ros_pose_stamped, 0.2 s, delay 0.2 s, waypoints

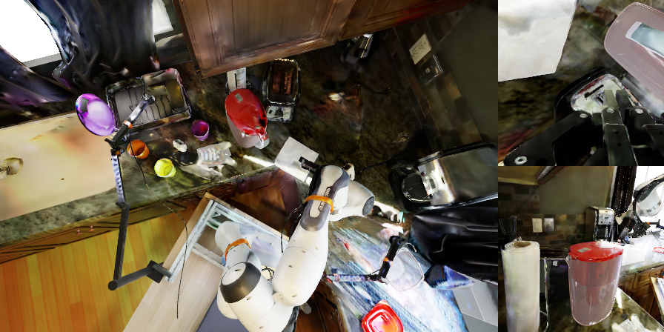R 379 -20 187, 26 68 -69, -30 73 61, 6. Camera 37 39 1354, 18 10 -98, 50 -86 1
pose: {position: {x: 0.3786, y: -0.0197, z: 0.1873}, orientation: {x: -0.095, y: 0.913, z: 0.353, w: 0.182}}
gripper: {position: 0.0062}

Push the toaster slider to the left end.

pose: {position: {x: 0.4307, y: 0.0056, z: 0.1646}, orientation: {x: -0.100, y: 0.903, z: 0.362, w: 0.209}}
gripper: {position: 0.0012}
